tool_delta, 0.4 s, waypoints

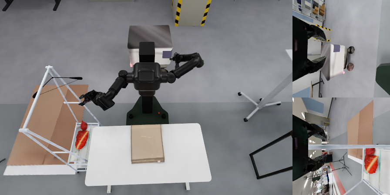R -738 1574 983, -86 51 -5, 7 1 -100, 64. L 329 1577 1615, -4 71 71, -100 1 -6, 66. Camera 1807, -1 84 55, 100 1 0

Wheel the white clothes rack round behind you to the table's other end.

R562501429500520500502 L500500500500500500501
